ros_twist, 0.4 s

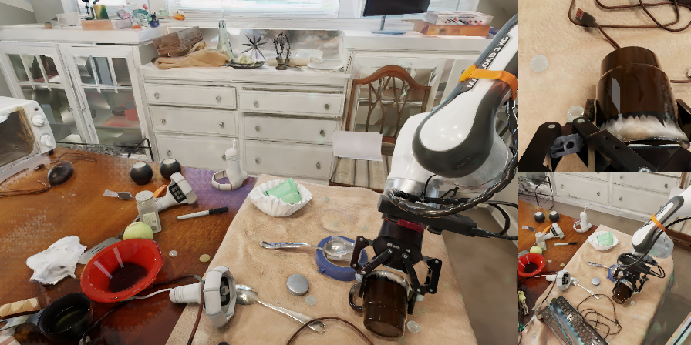R 370 133 43, -6 65 -76, 98 18 7, 74. Camera 383 528 511, 44 -73 -52, -85 -52 0

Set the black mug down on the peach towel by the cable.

twist: {linear: {x: -0.002, y: -0.001, z: 0.000}, angular: {x: 0.00, y: 0.00, z: 0.00}}
gripper: {position: 0.033}
